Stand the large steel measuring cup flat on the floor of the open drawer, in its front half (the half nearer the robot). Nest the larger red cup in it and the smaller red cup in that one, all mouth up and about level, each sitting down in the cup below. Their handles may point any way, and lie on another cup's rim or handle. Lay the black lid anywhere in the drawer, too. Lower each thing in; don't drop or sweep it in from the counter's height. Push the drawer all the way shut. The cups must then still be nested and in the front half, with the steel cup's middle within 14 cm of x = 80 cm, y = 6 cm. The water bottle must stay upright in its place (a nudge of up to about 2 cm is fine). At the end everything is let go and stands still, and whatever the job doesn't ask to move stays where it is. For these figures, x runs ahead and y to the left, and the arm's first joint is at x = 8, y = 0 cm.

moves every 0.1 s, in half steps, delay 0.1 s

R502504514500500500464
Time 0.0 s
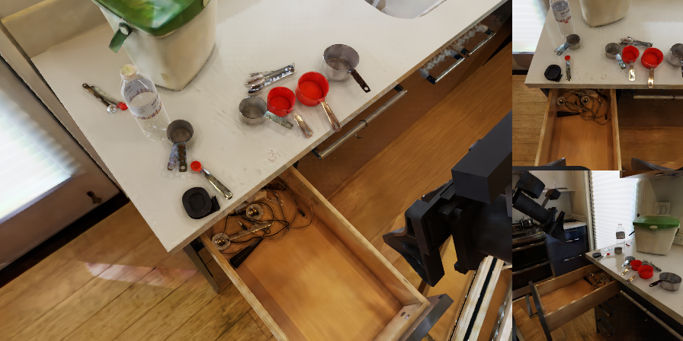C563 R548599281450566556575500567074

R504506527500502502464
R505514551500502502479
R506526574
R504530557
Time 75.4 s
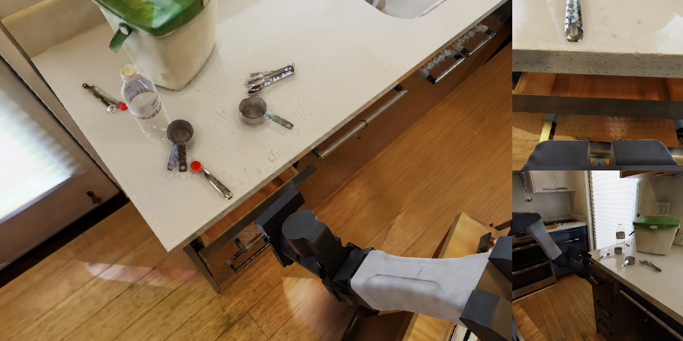C563 R508677298445564554571502570000

R476514559510510503500
R483514552506510501500
R485516548504510501500
R485518546504508501500
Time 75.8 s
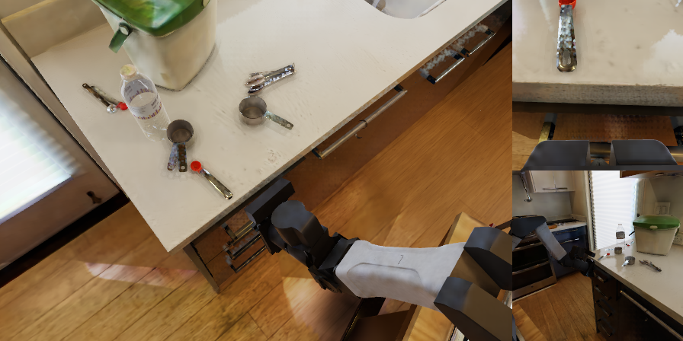C563 R503677304444560557572502569000

R490516543504508499500
R493516539504508499500
R497516534502508498500
R498516532502508498500
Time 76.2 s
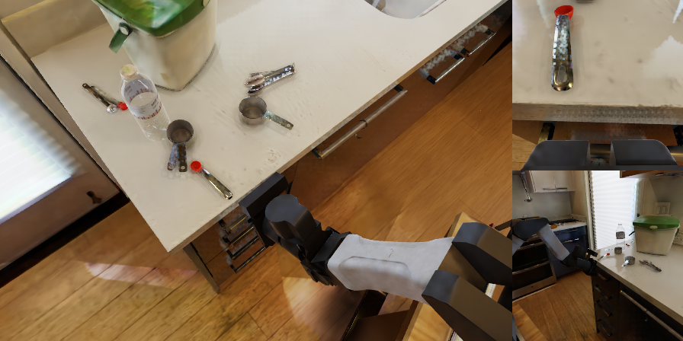C563 R500677308443558558573502569000

R497516534502508498500
R495516536503508496500
R497516536501508496500
R500516530501508496500
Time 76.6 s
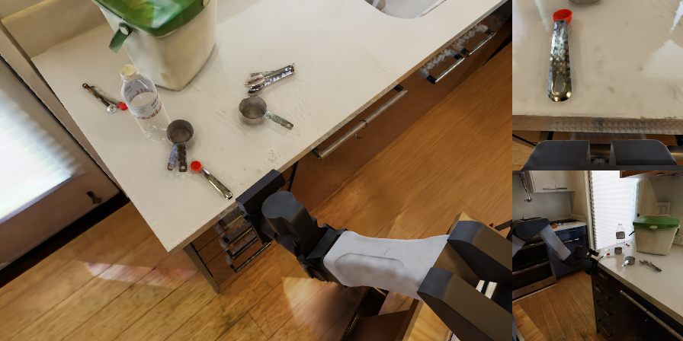C563 R499677309444559558573502568000

R500514530502508498500
R500514528504508501500
R500512530504508501500
R500512528504508501500
R500512528504508501500
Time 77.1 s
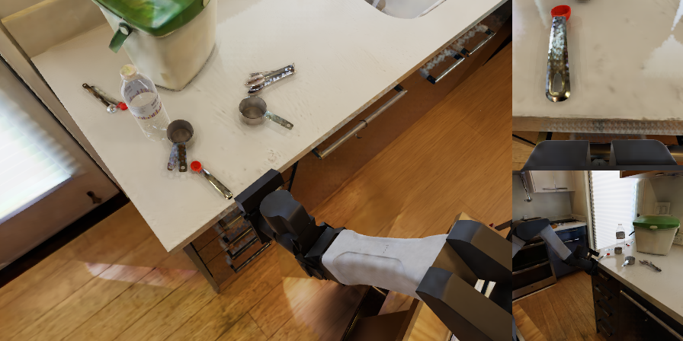C563 R499678309444559558573502568000

R500506526504506501500
R500502526504506501500
R501498524504506501500
R501496524504506503500
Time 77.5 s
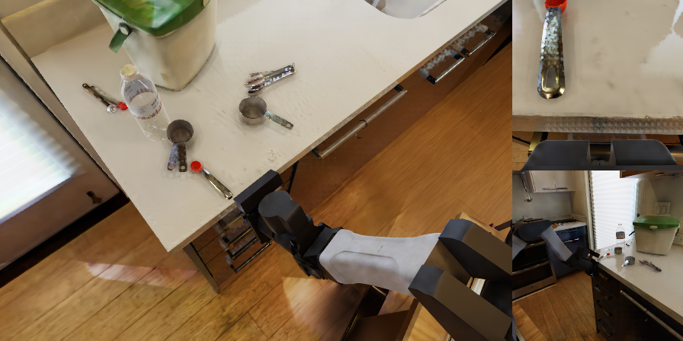C563 R499680310445560558573501568000

R505490511504504503500
R510484499
R527464482504504503540
R541444463504504501540
R547414452502502500540
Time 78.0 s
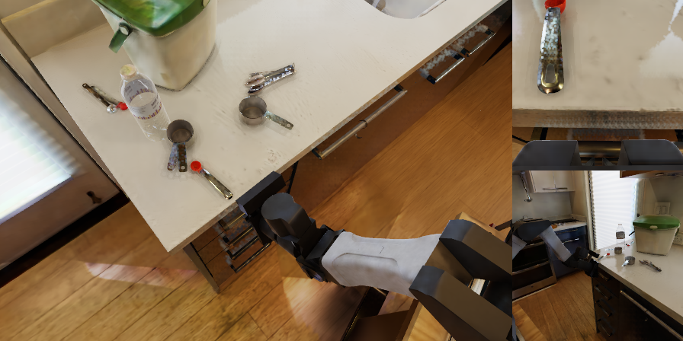C563 R501679308445559559574501567019

R537390455504502503540
R525402463502500502526
R521430469500500502513
R516472470
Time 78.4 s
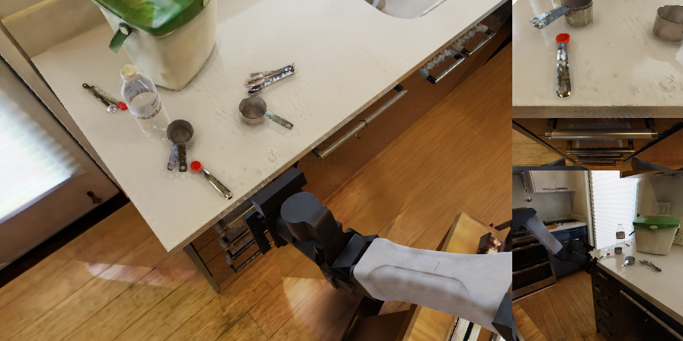C563 R507663305445556562575501566075

R516500470495500495500
R514508472495500495500
R512504475495498495500
R510504475497498495500
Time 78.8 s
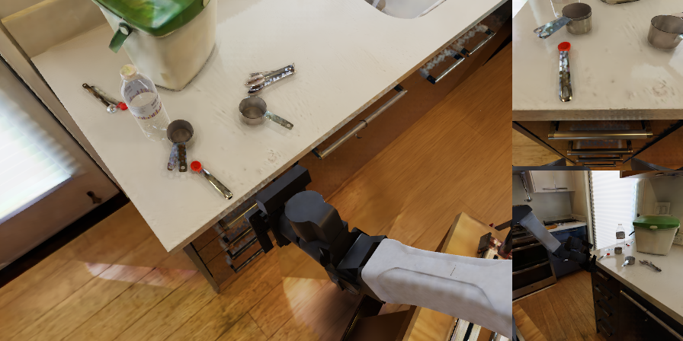C563 R507661304445556562575501566074

R510502475
R505498480
R499492490
R500492498
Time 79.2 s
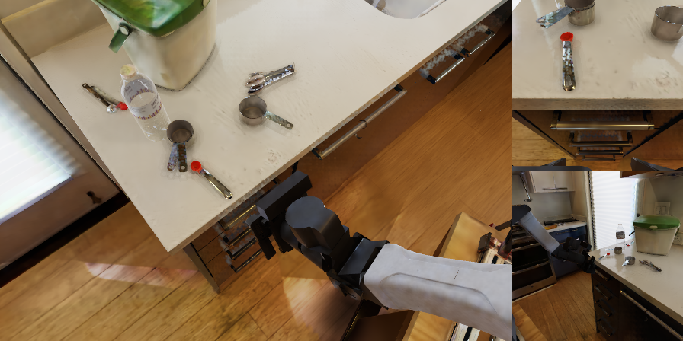C563 R508662301446558561575500566074

hold
R502502498
R502504498
hold
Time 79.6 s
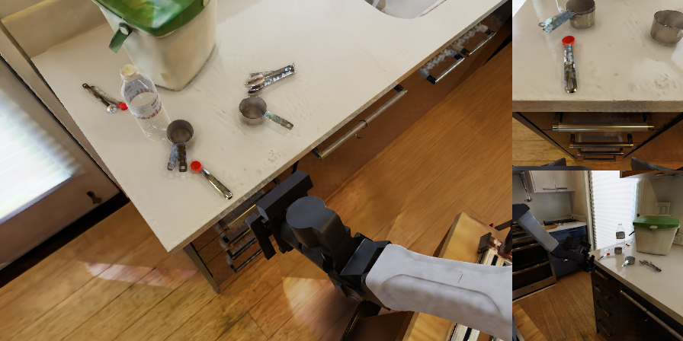C563 R509661301446558561575500566074

hold
hold
hold
hold
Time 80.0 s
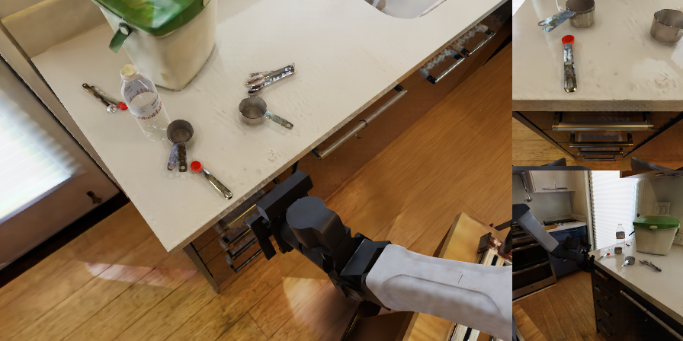C563 R509661301446558561575500566074

hold
hold
hold
hold
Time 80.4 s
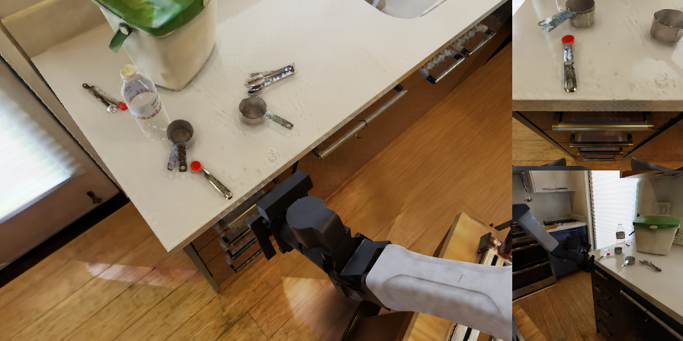C563 R509661301446558561575500566074

hold
hold
hold
hold
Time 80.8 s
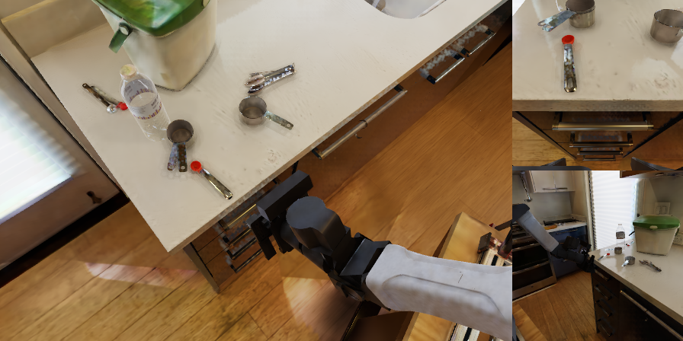C563 R509661301446558561575500566074

done
